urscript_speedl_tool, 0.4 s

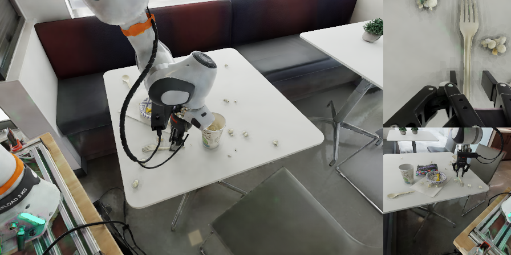R -62 599 450, -29 96 -3, -11 0 99, 38. Camera 624, 1 75 66, 100 -1 0

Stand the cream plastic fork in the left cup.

speedl(in_tool([0.001, -0.001, 0.018, -0.01, 0.00, 0.00]), a=5)
rq_move(146)
